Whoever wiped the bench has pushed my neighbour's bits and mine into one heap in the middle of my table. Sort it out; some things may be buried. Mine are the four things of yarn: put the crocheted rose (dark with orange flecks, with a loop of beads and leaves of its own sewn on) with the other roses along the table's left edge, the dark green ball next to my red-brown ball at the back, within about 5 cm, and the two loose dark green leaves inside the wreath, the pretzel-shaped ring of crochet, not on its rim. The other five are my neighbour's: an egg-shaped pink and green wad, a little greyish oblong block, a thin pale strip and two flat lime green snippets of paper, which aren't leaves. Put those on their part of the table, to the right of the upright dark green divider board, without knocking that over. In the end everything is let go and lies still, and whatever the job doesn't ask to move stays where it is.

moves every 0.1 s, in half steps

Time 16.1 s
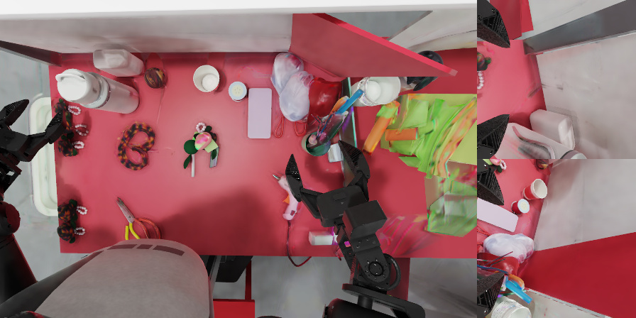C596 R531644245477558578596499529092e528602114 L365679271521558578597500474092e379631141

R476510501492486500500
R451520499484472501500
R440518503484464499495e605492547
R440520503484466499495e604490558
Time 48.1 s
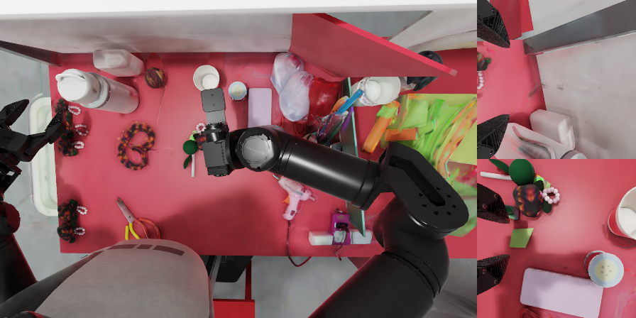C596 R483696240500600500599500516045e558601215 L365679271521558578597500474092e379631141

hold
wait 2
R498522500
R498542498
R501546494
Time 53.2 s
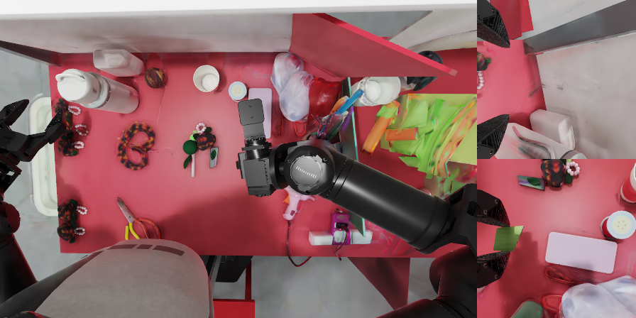C596 R504684233500600500599500515035e573587202 L365679271521558578597500474092e379631141

R512484500
R494496501
R496498501
R496498501
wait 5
R534474484504500499490
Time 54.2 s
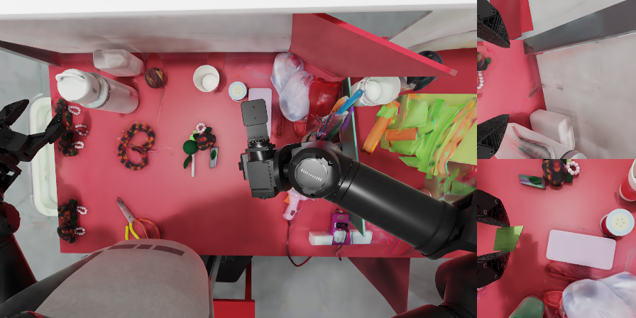C596 R505681232499600500599501515035e575583199 L365679271521558578597500474092e379631141

R567450467510500500490
R584444462512500500490
R580446461510500500490
R573458464510502500490
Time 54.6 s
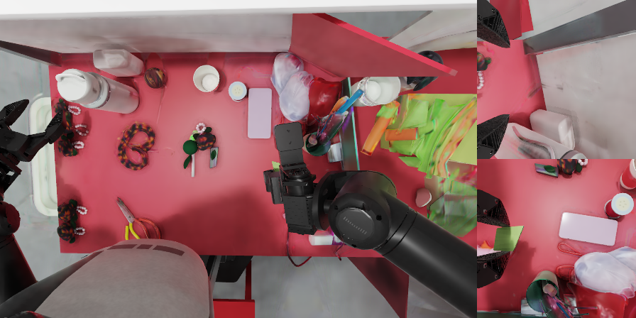C596 R518672225498600507599501516035e581568183 L365679271521558578597500474092e379631141

R567468467508502500490
R557478469506500499490
R561484468506500499490
R562488464506500501490e477422431
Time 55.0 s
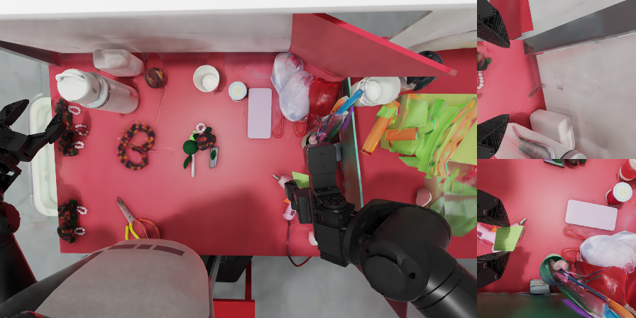C596 R529667220497599513599501516035e580554166 L365679271521558578597500474092e379631141

R563492466506502499490e474428440
R562494462504502497490
R564496462504502499490
R560498464506502499490
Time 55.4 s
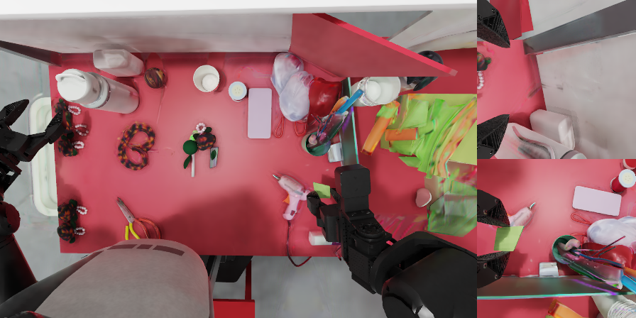C596 R543665213497598519599500516035e573540152 L365679271521558578597500474092e379631141

R562496464506504499490
R564496462504504501490
R563498466504504501490
R565498467506502499490e467466474
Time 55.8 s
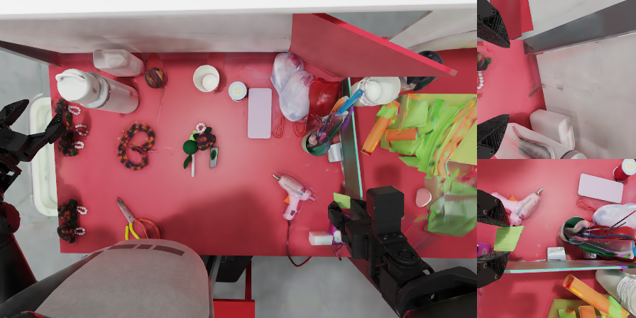C596 R555664208496597524599501515035e566533142 L365679271521558578597500474092e379631141

R569498467506502499490e469468477
R566500461504504499490
R567500469504504499490
R572500474506502501490
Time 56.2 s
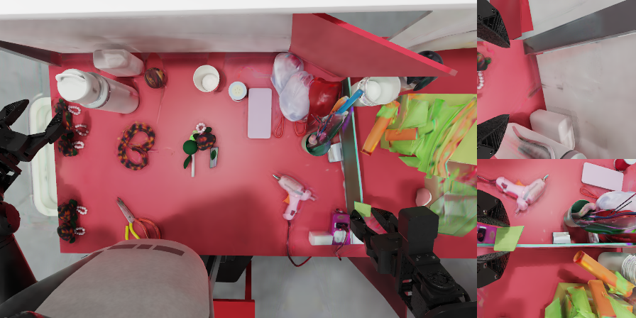C596 R568663203495596529599501515035e562529138 L365679271521558578597500474092e379631141

R571500478506502499490
R571506478506504499490
R571510487506502501490
R570512485506502501490e511512506
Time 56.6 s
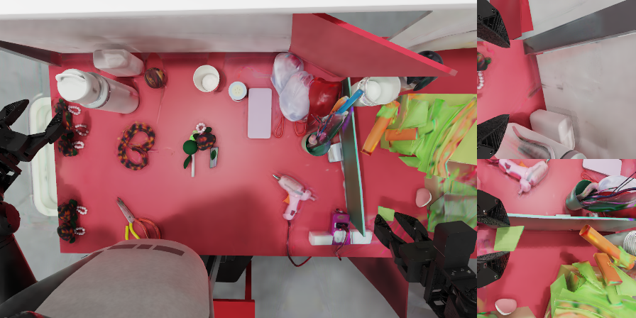C596 R581664201495594534599500514035e562532136 L365679271521558578597500474092e379631141

R564526496e523522516
R562542494
R552538505502502500490
R547544510
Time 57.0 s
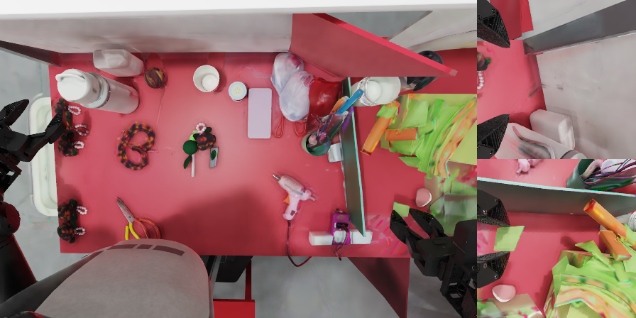C596 R593671202495593536599500513035e567538140 L365679271521558578597500474092e379631141

R543556512
R536554516
R536554516
R537558515
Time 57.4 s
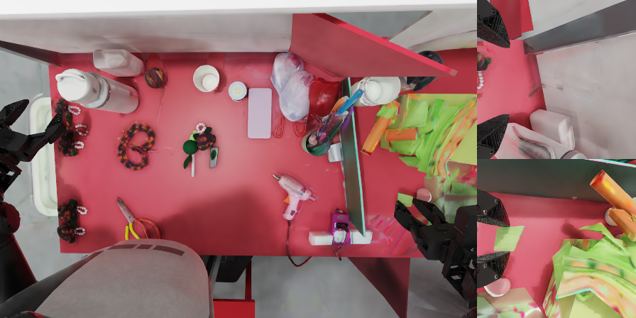C596 R600682206495593537599500513035e574548146 L365679271521558578597500474092e379631141

R533554514
R533556514500500500490
R534560516
R531556513
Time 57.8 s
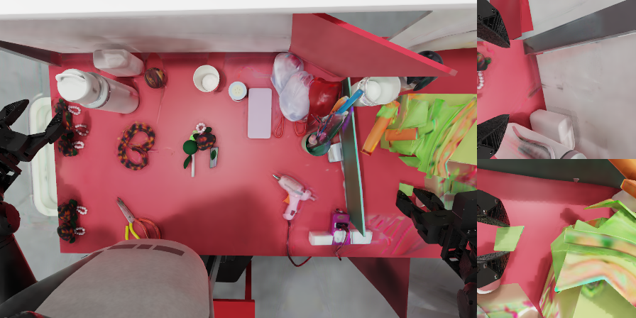C596 R606693210495593537599500513035e578558155 L365679271521558578597500474092e379631141

R517558515e518542562
R508566519e515546570
R500566510
R504542499
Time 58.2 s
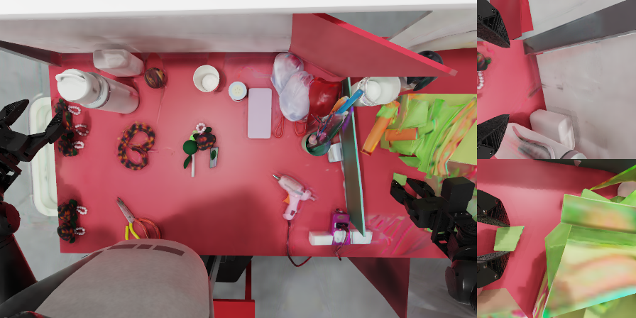C596 R607704215494593537599501513035e581566166 L365679271521558578597500474092e379631141

R504522497
R503510495500500498516
R503504495500500500516
R503502493500500500514
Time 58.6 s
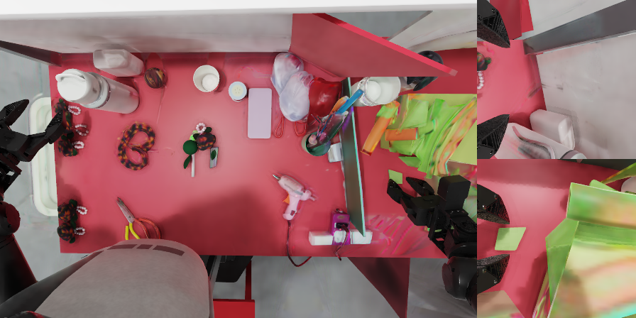C596 R607706215495592538599500513046e581568169 L365679271521558578597500474092e379631141

R503502493500500498506
R503502493
R501502494
R503500493
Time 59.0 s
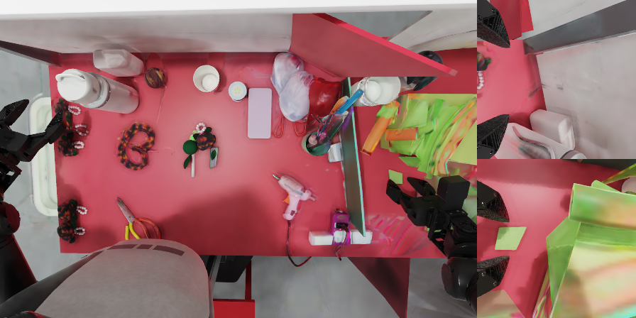C596 R608706215495593538599500513049e581567168 L365679271521558578597500474092e379631141

R501500496
R499464482
R494428471
R481402473
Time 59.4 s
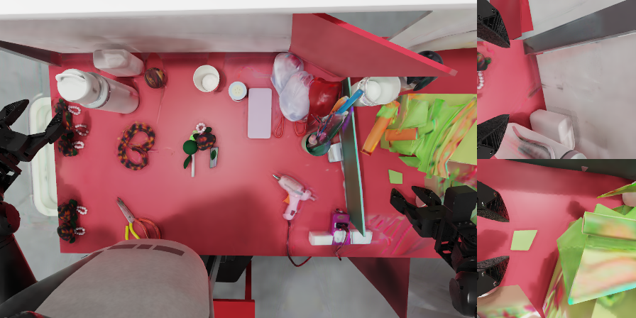C596 R607698209495593536599500513049e579560159 L365679271521558578597500474092e379631141

R457398478
R445398476e464406440
R444400474e459402453
R440404471500500500495
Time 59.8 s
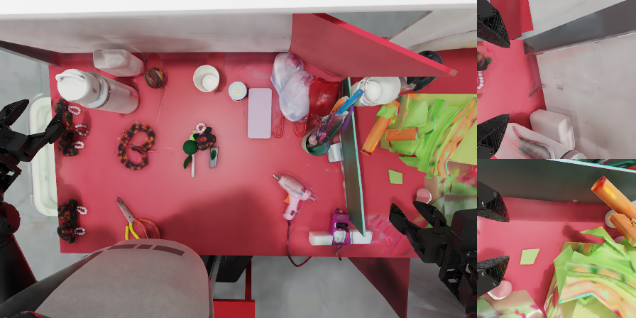C596 R596678203495593537599500513049e572542146 L365679271521558578597500474092e379631141

R438406471500500500495
R432432484498500500494
R432458495496502501500
R434470504496504501500
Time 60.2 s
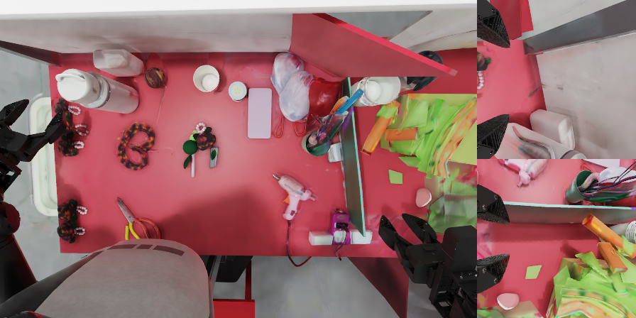C596 R583665199496594535599500511043e563529141 L365679271521558578597500474092e379631141

R432482509496506501500
R427494514494506501500
R426498516494504501500e502482522
R428502520496504501500e509490527
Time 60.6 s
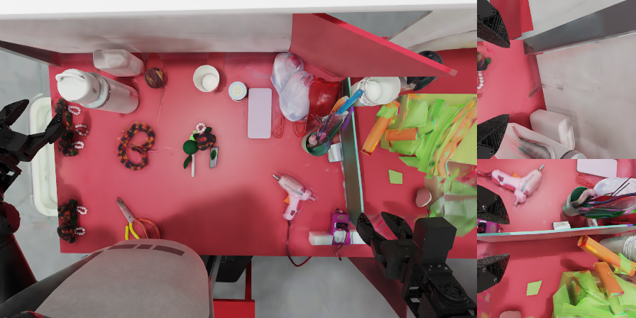C596 R570664202498595532600500506043e562525142 L365679271521558578597500474092e379631141

R426508518494504501500
R426510518494504503500
R429512523494504503495
R429516523494504501495
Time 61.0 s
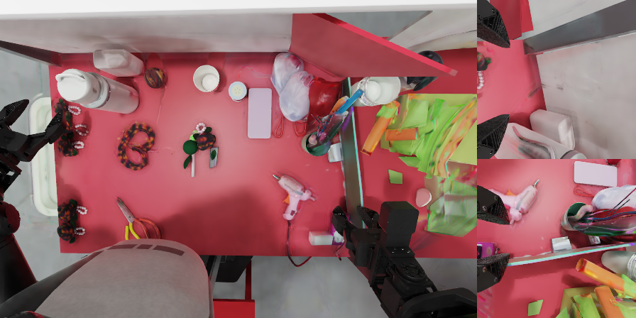C596 R558666204498596527600501501042e565527146 L365679271521558578597500474092e379631141

R429516525496504501500
R429518523496504503500
R429520525494504503500
R429518525494504501500e538550552
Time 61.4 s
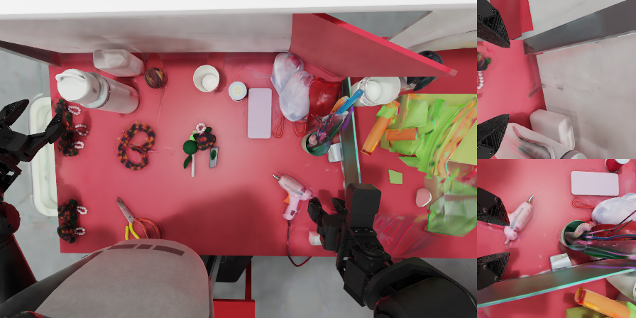C596 R545671208499597523600502497038e572536153 L365679271521558578597500474092e379631141

R430518529496504501500e535554556
R428520526494504503500
R431518523494504503500
R432516527496504503495
